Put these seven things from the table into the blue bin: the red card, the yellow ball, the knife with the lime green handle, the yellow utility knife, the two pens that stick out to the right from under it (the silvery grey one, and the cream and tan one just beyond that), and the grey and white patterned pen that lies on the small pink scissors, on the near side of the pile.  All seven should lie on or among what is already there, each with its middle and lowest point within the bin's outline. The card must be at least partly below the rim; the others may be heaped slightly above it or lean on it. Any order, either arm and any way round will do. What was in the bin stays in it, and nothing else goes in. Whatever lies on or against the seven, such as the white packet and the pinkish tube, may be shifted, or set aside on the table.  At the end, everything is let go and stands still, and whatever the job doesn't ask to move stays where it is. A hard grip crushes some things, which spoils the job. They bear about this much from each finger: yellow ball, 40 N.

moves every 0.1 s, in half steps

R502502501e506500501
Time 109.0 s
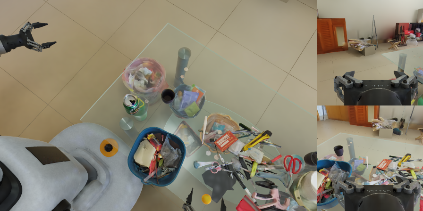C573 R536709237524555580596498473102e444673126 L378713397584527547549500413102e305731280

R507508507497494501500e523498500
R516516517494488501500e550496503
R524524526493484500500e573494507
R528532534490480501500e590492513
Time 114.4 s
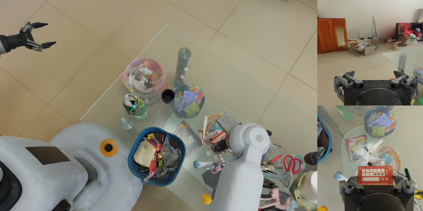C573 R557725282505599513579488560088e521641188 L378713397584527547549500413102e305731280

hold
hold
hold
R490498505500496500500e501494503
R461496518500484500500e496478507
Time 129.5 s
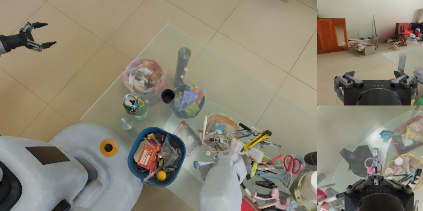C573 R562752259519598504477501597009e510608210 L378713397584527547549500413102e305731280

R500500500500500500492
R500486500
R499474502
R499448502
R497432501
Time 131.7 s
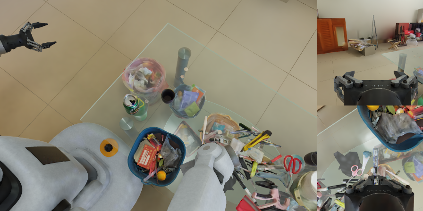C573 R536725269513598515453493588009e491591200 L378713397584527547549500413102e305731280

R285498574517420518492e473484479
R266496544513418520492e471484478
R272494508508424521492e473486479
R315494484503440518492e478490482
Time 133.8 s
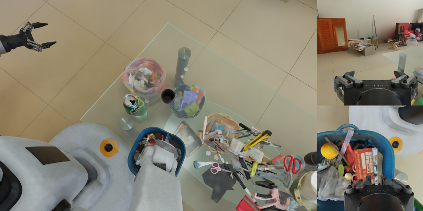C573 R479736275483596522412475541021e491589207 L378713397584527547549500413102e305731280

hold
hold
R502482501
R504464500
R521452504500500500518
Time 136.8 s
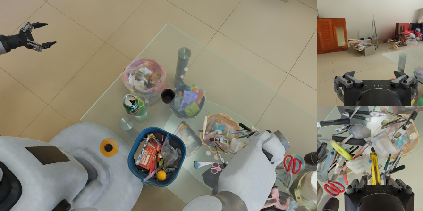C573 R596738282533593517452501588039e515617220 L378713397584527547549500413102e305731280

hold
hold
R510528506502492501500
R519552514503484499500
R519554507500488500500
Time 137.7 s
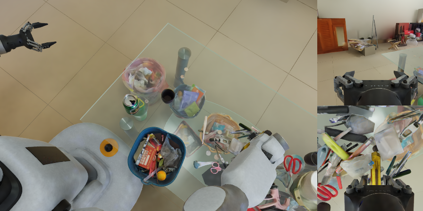C573 R600749285531593521446499584033e519626224 L378713397584527547549500413102e305731280

R502506504500498500461e497498517
R503500499498500499473
R503500499500500500474
R500500500500500500474
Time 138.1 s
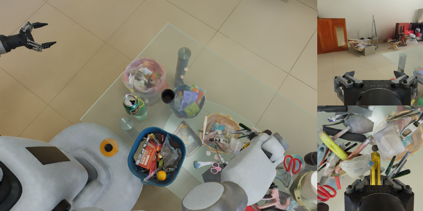C573 R600749285530593521445499584026e518626226 L378713397584527547549500413102e305731280

R501500498500500500474
R507494507
R515486518
R517484529
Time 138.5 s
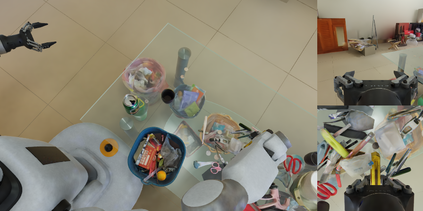C573 R602748286530593520446500584026e518626227 L378713397584527547549500413102e305731280

R517484534
R509466524
R505444515e483470513
R484414507e470436496
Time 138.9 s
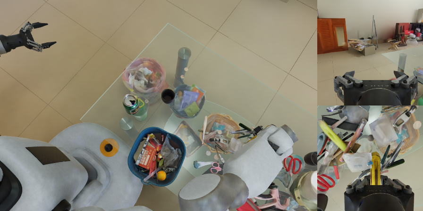C573 R602741290530593520446499584026e516623229 L378713397584527547549500413102e305731280

R465400495
R449406492
R440418494
R460454496
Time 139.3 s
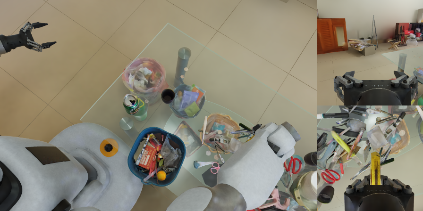C573 R594725288531593520446500584026e510610224 L378713397584527547549500413102e305731280

R485482502e484478499
Re493494507
hold
hold
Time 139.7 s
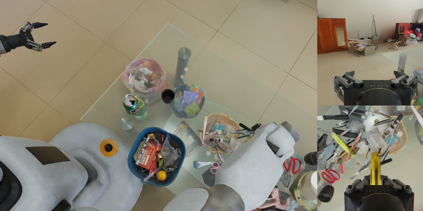C573 R593723288531593521446499584026e508608224 L378713397584527547549500413102e305731280

hold
hold
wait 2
R493498500500498500490e498494496
R476496497500492500490e490486489
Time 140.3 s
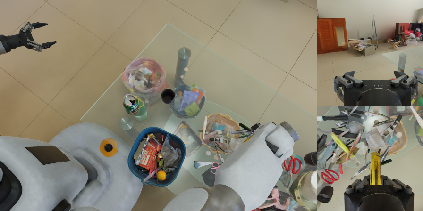C573 R591724288530593521444499583026e508607223 L378713397584527547549500413102e305731280

R450494493500486500490e481472477
R421492487501480503490e471460463
R391492482500474507490e464454452
R369490476500468507490e457450441
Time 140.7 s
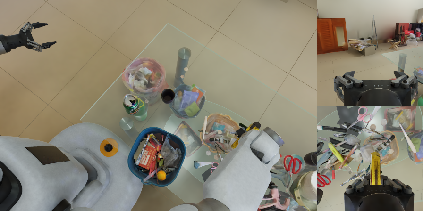C573 R574723285524594525432498573026e502600216 L378713397584527547549500413102e305731280

R345492473504464509490e449448431
R320496469504462512490e444452423
R304498464505460515490e442458419
R291498463507458516490e440464418
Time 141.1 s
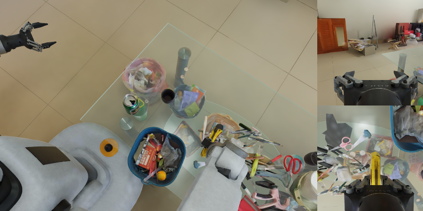C573 R539722280508594533414490551026e492591202 L378713397584527547549500413102e305731280

R291498458507460516490e441472421
R295498459508460517490e443480425
R313496460508464517490e450488432
R342496464506470513490e458494442
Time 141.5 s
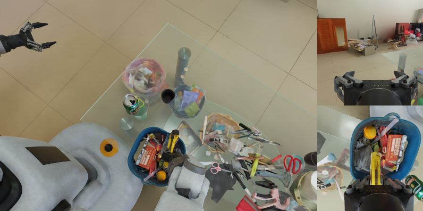C573 R500722272489592537406478525026e481587189 L378713397584527547549500413102e305731280

R379496472505478510490e468498457
R426496483503486507490e481500474
R472498492501494503490e493500489
R494498499
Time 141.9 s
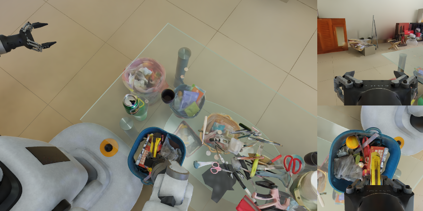C573 R488721269482591537405474517026e478586184 L378713397584527547549500413102e305731280

hold
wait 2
R491524499
R483548497
R478552494
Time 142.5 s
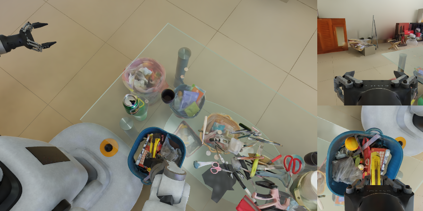C573 R486727268483591538405475517026e482588186 L378713397584527547549500413102e305731280

R481542493
R489532498
R494526499
R496514500500500500514
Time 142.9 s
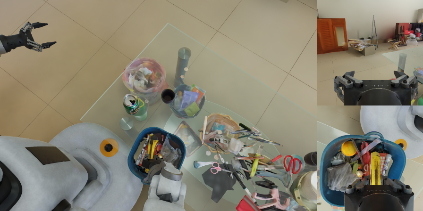C573 R485733268482591537405475517027e487591188 L378713397584527547549500413102e305731280

R497506501500500500513
R499500502500500500511
hold
hold
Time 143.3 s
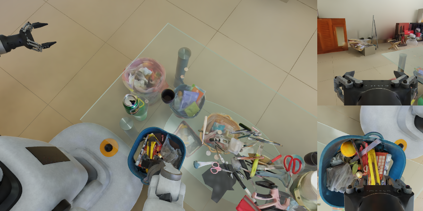C573 R484733268482591537405474517038e487591188 L378713397584527547549500413102e305731280

hold
hold
R503482499
R504464500
R524452503501500498481
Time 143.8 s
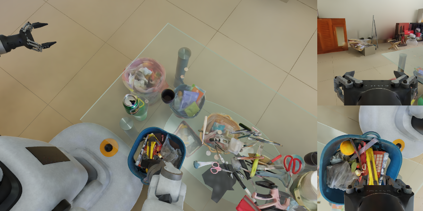C573 R484729268481591537405473517035e484589187 L378713397584527547549500413102e305731280

R539450505501500498481
R533468504501500498486
R517488503
hold
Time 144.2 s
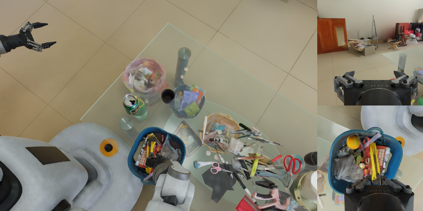C573 R488723269481591538405474516019e480588185 L378713397584527547549500413102e305731280

hold
R511500502499504497500e499498502
R539502510499510494500e505500510
R573500522501516491500e514500523
R614500533498524487500e524502534
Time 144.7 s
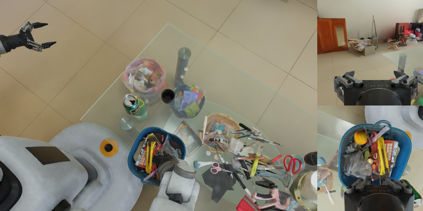C573 R499724272489592539406478525019e482588188 L378713397584527547549500413102e305731280

R646498538498534485500e531506545
R671496542497540482500e537508554
R691496540498544480500e542514561
R702494538498546480500e548520567
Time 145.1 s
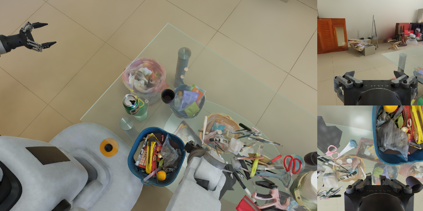C573 R534723280512592538416489553019e489590198 L378713397584527547549500413102e305731280

R707492534496550479500e550526571
R706490528497554482500e553534575
R697492523498554485500e554542576
R684498514497556486500e553548575
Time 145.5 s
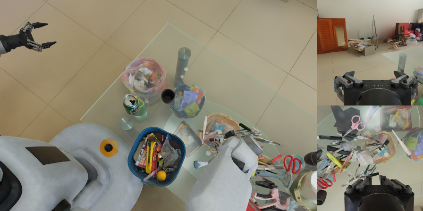C573 R574721284535590526442499582019e499597211 L378713397584527547549500413102e305731280

R664502509497556489500e551556574
R641508507500552493500e548560572
R620516503501550498500e545566568
R599524500502548501500e542570561
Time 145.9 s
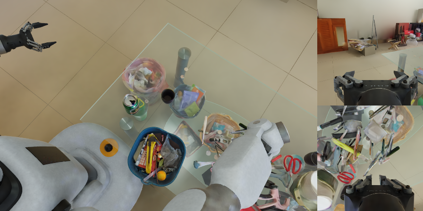C573 R600723284545589510478500598019e508608224 L378713397584527547549500413102e305731280

R578530499502546504500e536572555
R558534501503542507500e532570550
R544534501502536508500e527568545
R529534502502530508500e522562537
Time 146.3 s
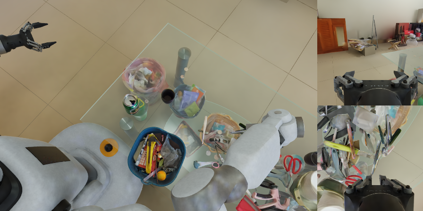C573 R610729283541591499507498600019e514621233 L378713397584527547549500413102e305731280

R520532503504526509500e517554529
R512528503504520509500e512546522
R509520501501514506500e509534515
R505512503501508503500e505520508
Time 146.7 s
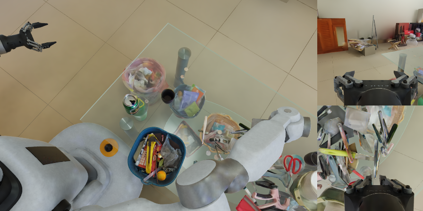C573 R613734283535593495520497598019e517629237 L378713397584527547549500413102e305731280

R501506506e502508504
R500502504
hold
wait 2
R513526501
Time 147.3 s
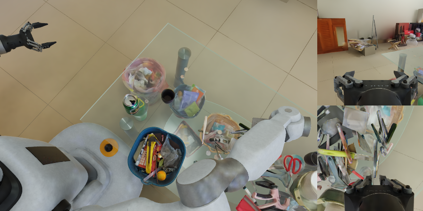C573 R613735283535593495521497598019e518632238 L378713397584527547549500413102e305731280

R529552499
R524550496500502500500
R522546495
R526546500
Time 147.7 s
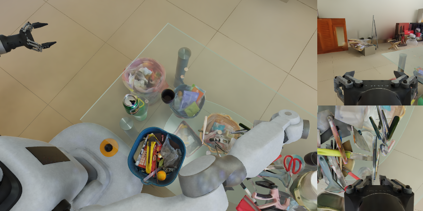C573 R618744283535594496522496598019e519641241 L378713397584527547549500413102e305731280

R521544496
R514532497
R510520499
R509520501
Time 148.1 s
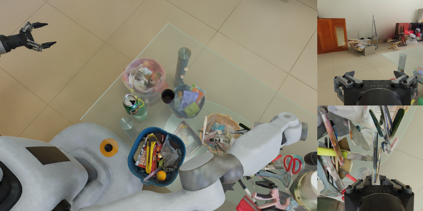C573 R621750282535593495522497598019e520648243 L378713397584527547549500413102e305731280

R504514500501500498481
R502506501501500498481
R501500498498500499489
R502500497498500499494
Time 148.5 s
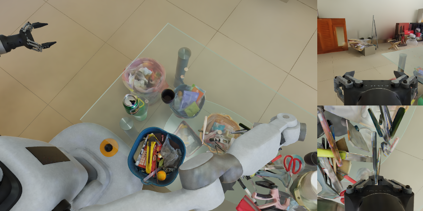C573 R621751283536593496522496597007e520649243 L378713397584527547549500413102e305731280

R501500498500500500494
R501500498500500500494
R502488501
R501478506
R505462515
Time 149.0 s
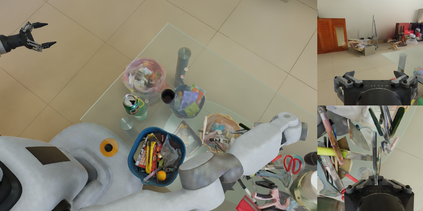C573 R621749283536593495522497597007e520649243 L378713397584527547549500413102e305731280

R507456523
R505442522
R504434517
R480422506
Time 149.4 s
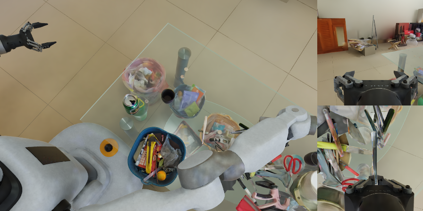C573 R621738285536593495522497597007e519644243 L378713397584527547549500413102e305731280

R458414503
R444422496e488396443
R442436490e486414442
R458468500
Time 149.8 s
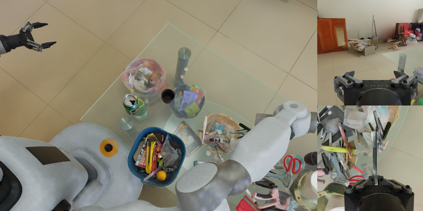C573 R612724285536593495522496597007e517627235 L378713397584527547549500413102e305731280

R483486504
hold
R500502496
R500502496
R500502496
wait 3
R497500501e499500502
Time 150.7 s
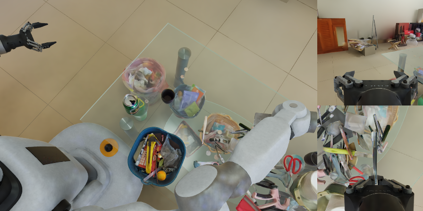C573 R611723285536593496522496597007e516624234 L378713397584527547549500413102e305731280

R491498504498496499494e497490498
R480494509498488499494e494478491
R467488515498482499494e488466485
R453486516498478499494e483456478
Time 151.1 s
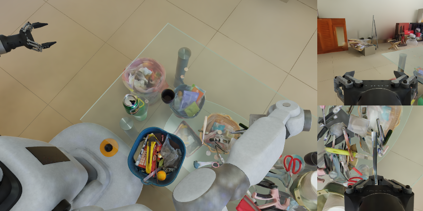C573 R607723286537593497513498599007e514620232 L378713397584527547549500413102e305731280

R440486517498474499494e477448472
R426486518498470499494e472442466
R412486514500468500494e469438460
R395488510500464500494e464436452
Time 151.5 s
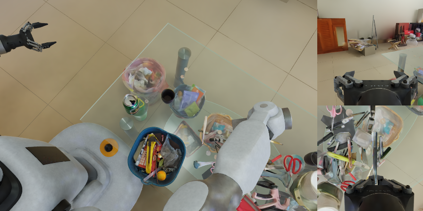C573 R592720289538592505491499600007e509609225 L378713397584527547549500413102e305731280

R380492504499460502494e460436447
R363496500500460504494e456440445
R353498494501458506494e452442440
R343502488503458507494e452448437
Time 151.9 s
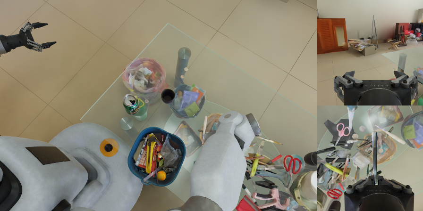C573 R566720289534593516463498593007e501598214 L378713397584527547549500413102e305731280

R336506481502460508494e450454436
R332508476503460511494e452460437
R332508472503460511494e452466440
R338510466503464511494e454472441
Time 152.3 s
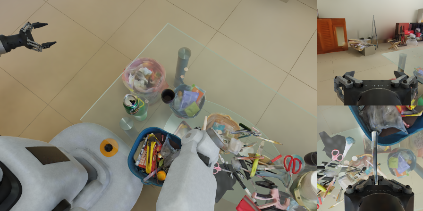C573 R537722285523594524441494580007e493591204 L378713397584527547549500413102e305731280

R348508468503468511494e460478447
R366508469504472509494e463484454
R390506472504478509494e469488462
R418504477502484508494e477492472
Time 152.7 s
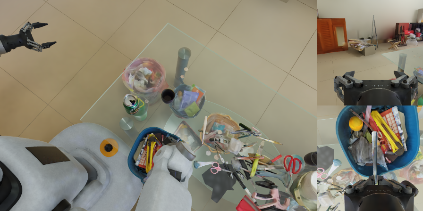C573 R508724279510595530426487566007e485588195 L378713397584527547549500413102e305731280

R452502487501490503494e487496483
R480500495e494498491
R494498499
hold
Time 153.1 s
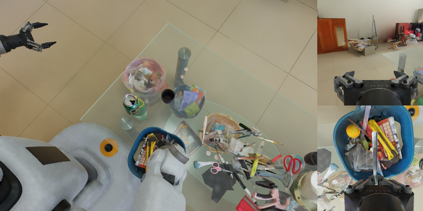C573 R504724278509595530424487563007e484587193 L378713397584527547549500413102e305731280

hold
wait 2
R493520500
R484540499
R479544496
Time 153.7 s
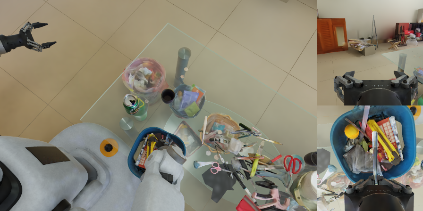C573 R503728278509595531424487564007e487588195 L378713397584527547549500413102e305731280

R483534497
R491526499
R494524499
R496514500499500502514
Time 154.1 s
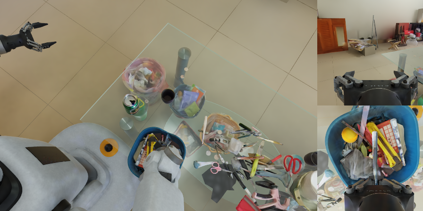C573 R502733277509595531424487563008e490590198 L378713397584527547549500413102e305731280

R497506501499500502513
R499500502500500500511
hold
hold
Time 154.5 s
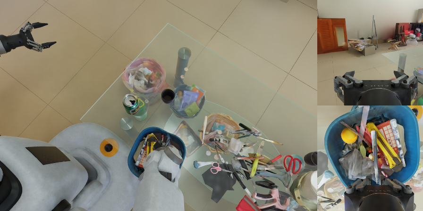C573 R501733277509595530424487563019e490590199 L378713397584527547549500413102e305731280

hold
hold
R503482502
R506462501
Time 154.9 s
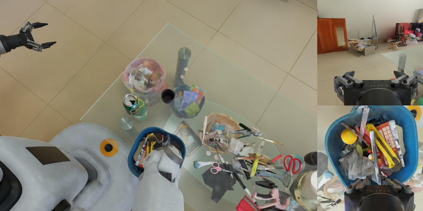C573 R501732277508595530424486563019e489590197 L378713397584527547549500413102e305731280

R526446504
R541442506
R534462507
R517484503
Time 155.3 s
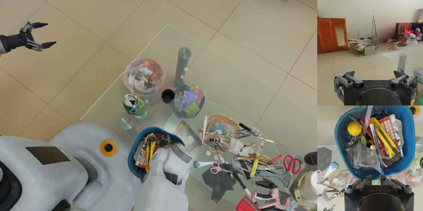C573 R506723278509595531424487563019e484588193 L378713397584527547549500413102e305731280

hold
hold
R509500501500502500500e502500501
R529500506498506499500e508502510
R558500512499514497500e515504521
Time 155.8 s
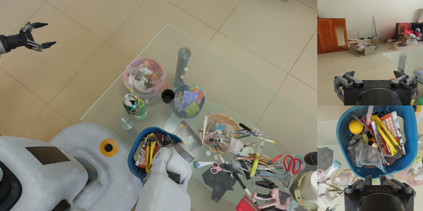C573 R510723279510595530426487566019e485588194 L378713397584527547549500413102e305731280

R586498520499520494500e522508530
R612496524496524491500e529510541
R630496529496528491500e534514552
R645498528496534491500e540520557
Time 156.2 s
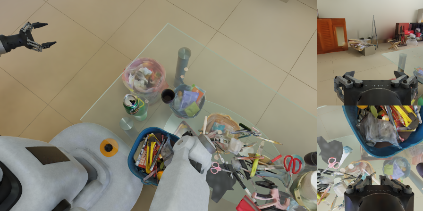C573 R532723283520595525439492579019e491591202 L378713397584527547549500413102e305731280

R656500525496538491500e544526562
R659500525497538489500e545534568
R661502521496540491500e547540569
R657506517496542491500e548548572
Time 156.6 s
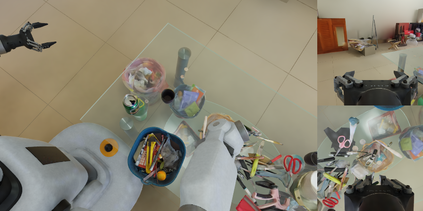C573 R563723287531594515464497593019e500597215 L378713397584527547549500413102e305731280

R651510513496542491500e548556572
R639516511497540493500e545562568
R630518507500540496500e543566564
R616522503499538497500e538570561
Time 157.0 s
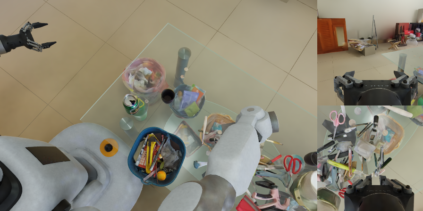C573 R589725288537593504493499600019e508609227 L378713397584527547549500413102e305731280

R602524499499536497500e535572557
R586526501501534498500e531572549
R574528498503532499500e528572543
R561528496503528499500e522568537
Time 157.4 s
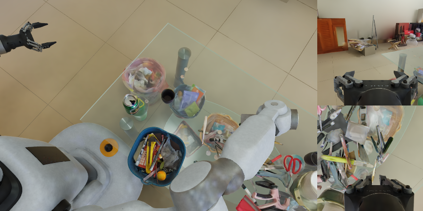C573 R605730287537593496517498599019e514623236 L378713397584527547549500413102e305731280

R551526494502524501500e518562532
R538524495502520501500e514556527
R530520497502516501500e511544521
R520514498502512501500e508534514
